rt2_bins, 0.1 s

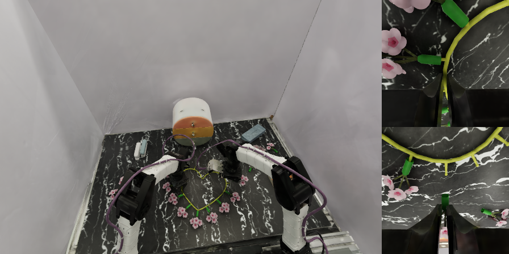R 331 -174 59, 1 4 -100, 98 -19 0, 9. L 331 99 15, 13 5 -99, 40 -92 0, 5. Camera -93 58 892, 69 -4 -72, -8 -100 -3

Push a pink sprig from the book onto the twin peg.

0 128 128 125 129 128 128 255 128 128 128 128 128 128 255
